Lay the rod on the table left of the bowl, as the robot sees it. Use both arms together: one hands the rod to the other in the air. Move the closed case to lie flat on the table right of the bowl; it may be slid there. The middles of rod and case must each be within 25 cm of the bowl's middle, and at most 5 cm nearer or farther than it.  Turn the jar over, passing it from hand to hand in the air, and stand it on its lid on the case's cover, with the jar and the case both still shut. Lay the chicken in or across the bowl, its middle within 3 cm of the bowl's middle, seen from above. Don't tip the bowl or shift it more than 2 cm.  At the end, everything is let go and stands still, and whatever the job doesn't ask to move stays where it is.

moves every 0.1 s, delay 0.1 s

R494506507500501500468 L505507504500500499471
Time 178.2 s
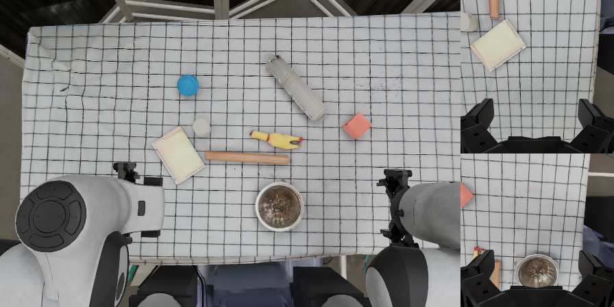C584 R578677242503600499503499400085e577591125 L454673246497600502496501400085e452591127

R488513513500502501468 L510514509500500497471
R474528529500504501472 L523530520500501494475
R461542542500506502480 L534545529499501491484
R451553552499507502489 L543559535498502490494
R446559557498508503500 L547568538498502489500
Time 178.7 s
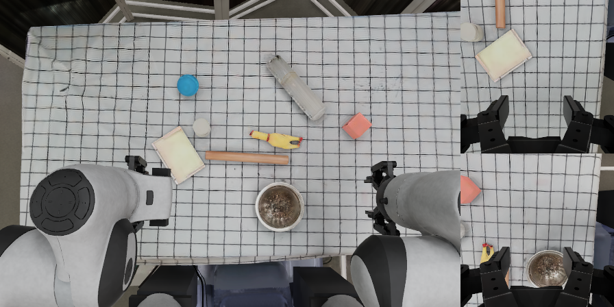C584 R572683249502600502500502400054e577588133 L460679251503600502496502400055e452588134

R444561561498509503500 L548570541498502488500
R444561563498509504500 L548570541498502488500
R444562564498509504500 L546568542498502488500
R444562564498509504500 L546566545498502488500
R446564562498509504500 L542566544498502490500
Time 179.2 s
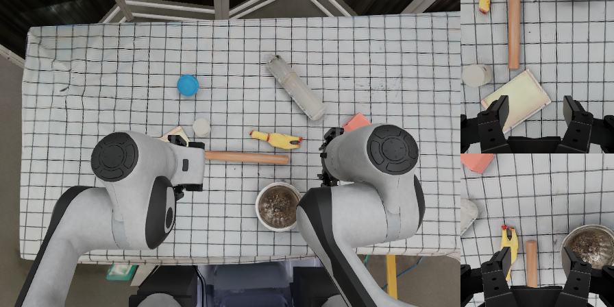C584 R553702268499600502490502401053e574583164 L477703264518598500495501400055e453583161

R449565559498508503500 L539567541499502491500
R464560544498506502500 L529559530499502494500
R478554529499504501500 L520550520500501497500
R490537517 L512531513
R496521510 L507516508
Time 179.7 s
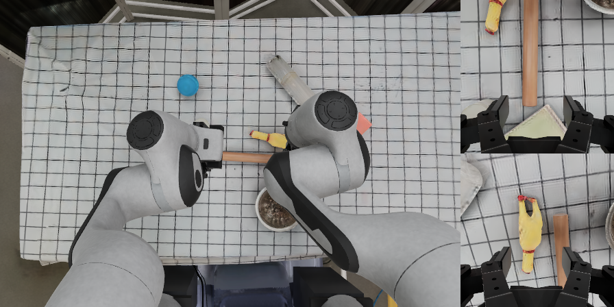C584 R539722283495600500482499402053e570589193 L489724273526596497494498400055e459587188

R498509507 L505505506
R499503506 L504500505
R499502504 L504500504
R499503502 L503500503
R499504500 L503501501
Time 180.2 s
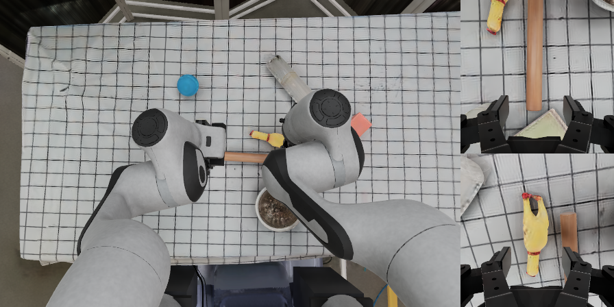C584 R538725285495600501481500402053e570591197 L490726275527596497494499400055e460588191

R500503500 L502501500
R500502500 L501502499
L500502499
L499502499
hold
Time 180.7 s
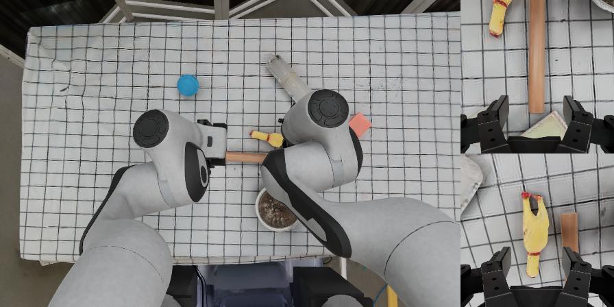C584 R538726285495600501481500402053e570592198 L491726276527596498493500400055e460588191

hold
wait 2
R499509501 L503508501
R498518504 L506517503
R497538504500499500500 L511536503
R497555504499498500500 L516552502
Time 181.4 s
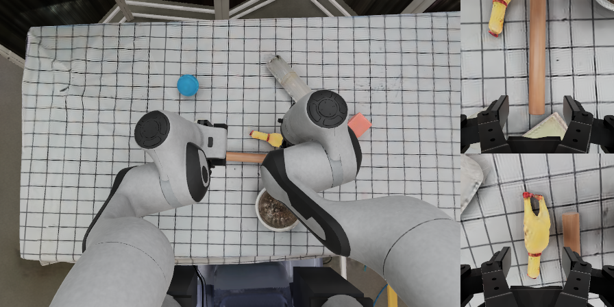C584 R537728286496600501482501402053e570593200 L491729276527596499494501400055e461589194

R497557503 L516554502
R497552503 L515549504
R498538502 L511536505
R499525501 L508524505
R499512501 L506512506
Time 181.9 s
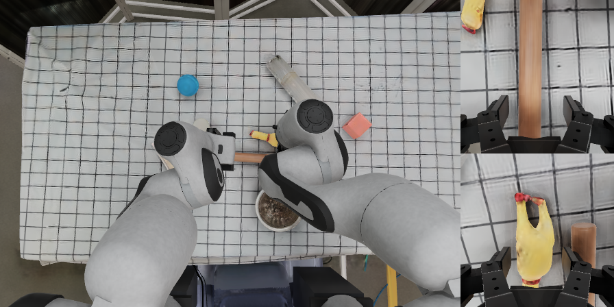C584 R537745285496600500483499401053e568600211 L495745274526597498493500400055e465595205

R499504502 L504505506
L503500507
L503499506
L503499506
L502499505
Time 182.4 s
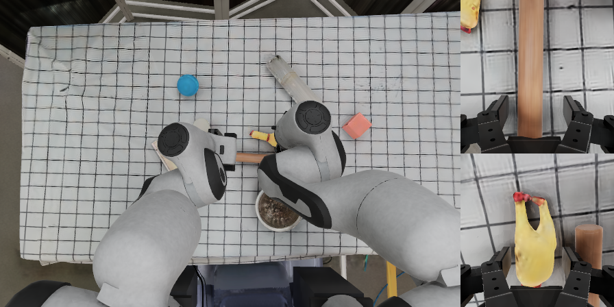C584 R537749286496600500484499401053e567602213 L496748274526597498493500400055e466597208

L502500504
L501500503
hold
hold
hold
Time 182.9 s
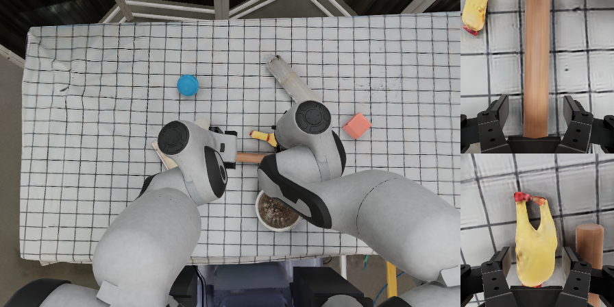C584 R537748286495600500483500401053e567602213 L496748275527596499494501400055e466598208

hold
hold
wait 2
R500500500500499500460
R500500500500499500460
R500500500500500500460
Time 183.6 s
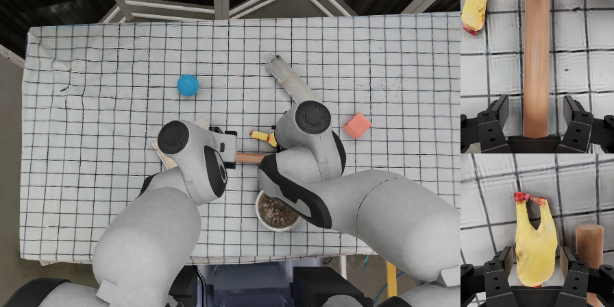C584 R537748286496600500483500401045e567602213 L496748275527596498493500400055e465598209

R500500500500500500460
R500489499500500500469
R500478499500500500471
R500452498500500500471
R501429496500500500471
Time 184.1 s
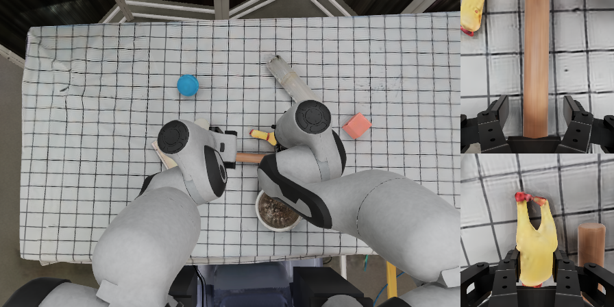C584 R537747287495600501483501401029e568601211 L497748275527596498493500400055e465598209

R501416475
R502412455
R505435425
R509459402
R512481388497499500490
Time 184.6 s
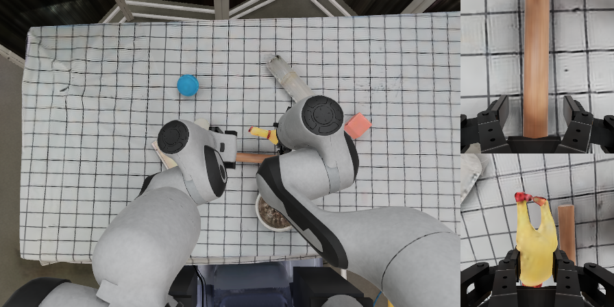C584 R534723281495600503482502402029e569590193 L497748275527596498493500400055e465598209

R514493383
R514512394
R513527407
R511539437
R508545462
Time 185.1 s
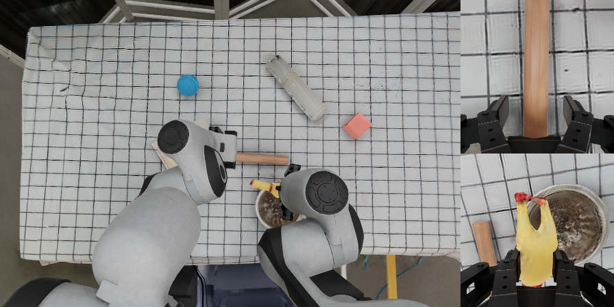C584 R536726247496600500483499401029e570583171 L497748275527596498493500400055e465598209

R507537480
R505530488
R504520491
R504511493
R504505494
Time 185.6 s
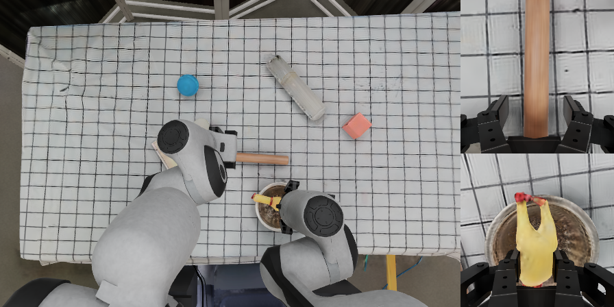C584 R537736240495600501484500401029e568584177 L497748275527596498493500400055e465598209

R504502495
R504501496
R504501495
R504501495
R504501496
R503500497
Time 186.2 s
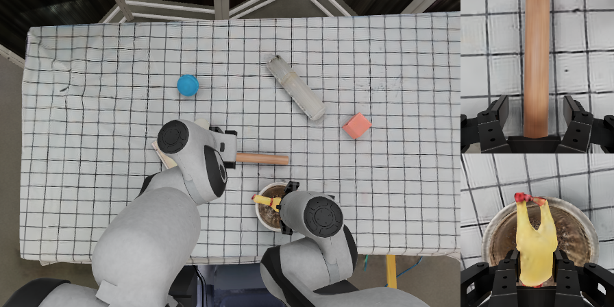C584 R537738240495600501484500401029e568585178 L497748275527596498493500400055e465598209

R502499498
hold
hold
hold
hold
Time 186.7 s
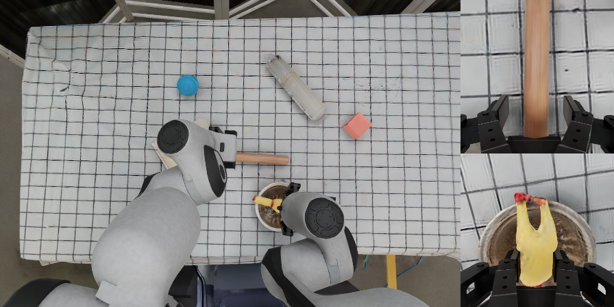C584 R538738239495600501483500402029e568585178 L496748275527596498493500400055e465598209

hold
hold
hold
hold
hold
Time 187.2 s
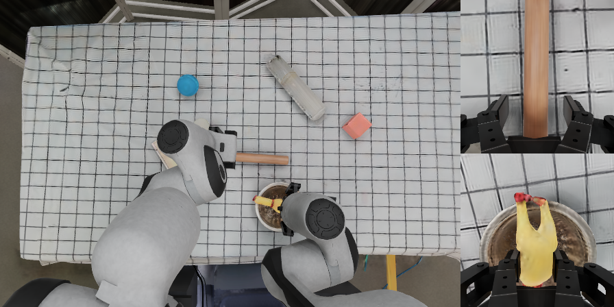C584 R538738239495600501483500401029e568585177 L496748275527596498493500400055e465598209

hold
hold
R500500499500501500540 L500500500500501500460
R500500499500501500540 L500500500500501500460
R500500500500500500540 L500500500500501500460
R500500500500500500533 L500499500500500500460
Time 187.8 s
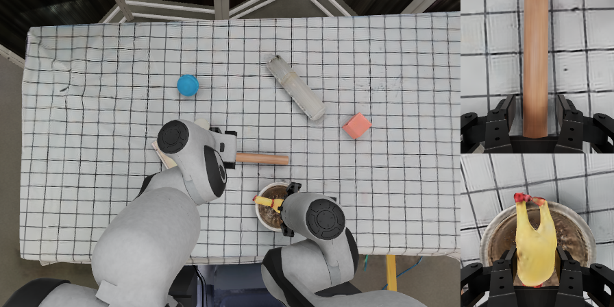C584 R538738239495600501483500401041e568584177 L496748275527596498493500400037e465598208

R500490500500500500524 L500488500500500500468
R500481500500500500516 L500477500500500500475
R499458499500500500508 L500452500500500500475
R496438498 L500430499500499500475
R481424501500501502500 L490416491500500500490
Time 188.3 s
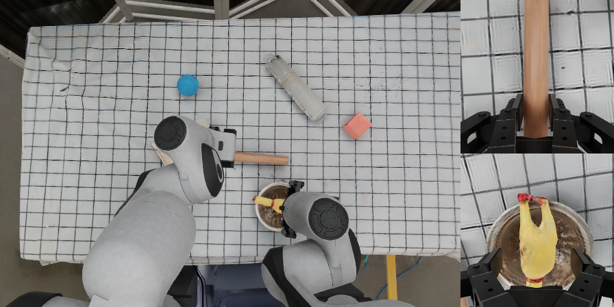C584 R538733239495600501482500402070e569584170 L496742276527596497490499400024e464595203

R466417505501501504500 L480410482501501500490
R451420507502502506500 L461421469501504500490
R443426508501503507500 L446433459501506500490
R439432508500504507500 L437447453501508500490
R437436509499505507500 L433454452501510500490
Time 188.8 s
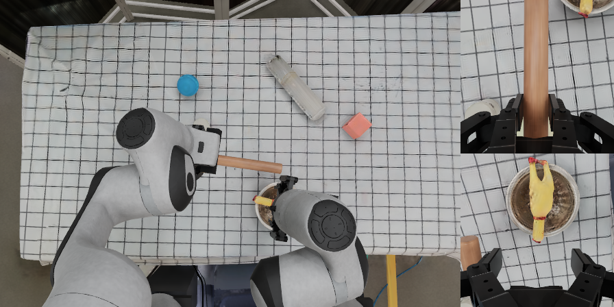C584 R525705242489599505481503402070e574584147 L484713269526596494484499401024e456584178

R436439511498505507500 L446465461502509499490
R434441512498505507500 L460472470502507499490
R438477512498504506500 L479483483503504499490
R442513512497504505500 L492491493502503500490
R456543509495503503500 L499496499
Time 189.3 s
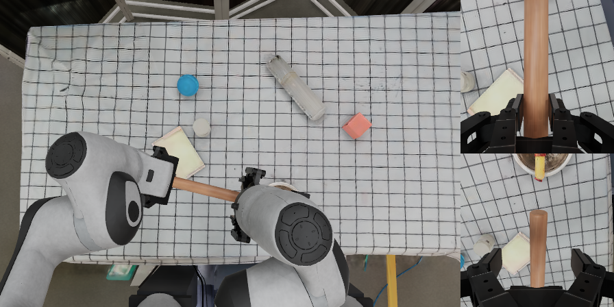C584 R504684246480598509477505403070e574584145 L466702256527596492476499403024e450583158

R467559511495502502500 L501499503
R477551511496502502500 L501499504
R482539510497502501500 L501499505
R486522508 L501499505
R489510506 L501499505
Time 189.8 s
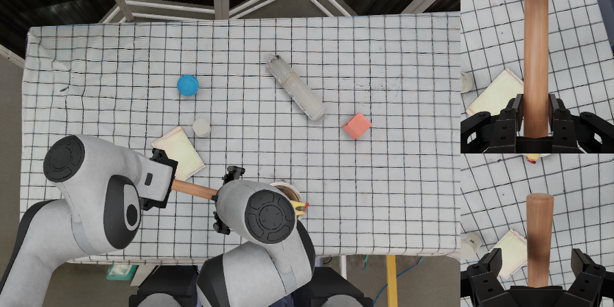C584 R496700247479598506476501403070e569583159 L466701255526596492474499403024e449583156

R490503506 L501499505
R490501507 L501499505
R491501506 L500499504
R491502506 L500500504
R493503505 L499500503
